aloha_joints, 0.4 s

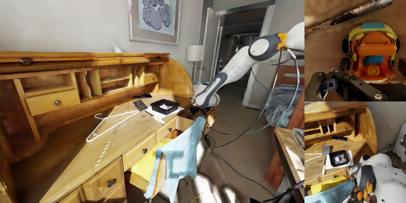R joints -37 69 10 -85 -8 169 -21, 650 -323 -127, 29 -3 -96, 9 100 -1, 84. Camera 387 637 404, 52 -78 -35, -84 -55 -2
[-0.646, 1.209, 0.171, -1.483, -0.134, 2.953, -0.369, 1.00]

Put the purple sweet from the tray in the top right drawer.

[-0.651, 1.205, 0.175, -1.496, -0.134, 2.963, -0.372, 1.00]
